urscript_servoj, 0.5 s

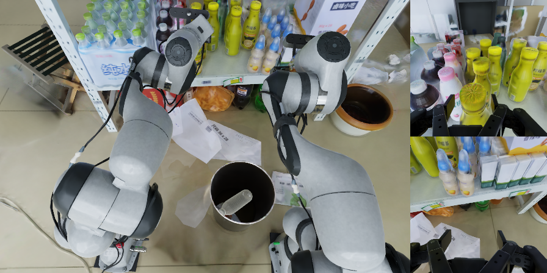R joints -21 -43 29 -129 17 124 4, 474 -231 520, 57 -3 -82, -4 -100 1, 80. L joints 48 -32 -63 -120 -14 164 -16, 634 118 557, 88 0 -47, -1 -100 -2, 66. Camera -173 11 1138, 52 3 -85, 9 -100 2
servoj([-0.3585, -0.7519, 0.5064, -2.2476, 0.2917, 2.1573, 0.0737]) # right
rq_move(27) # right
servoj([0.8318, -0.5555, -1.0961, -2.0993, -0.2387, 2.8554, -0.2754]) # left
rq_move(68) # left

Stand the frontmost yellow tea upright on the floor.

servoj([-0.3578, -0.7519, 0.5055, -2.2477, 0.2918, 2.1573, 0.0737]) # right
rq_move(28) # right
servoj([0.8592, -0.5141, -1.1204, -2.0682, -0.2197, 2.8735, -0.2786]) # left
rq_move(66) # left
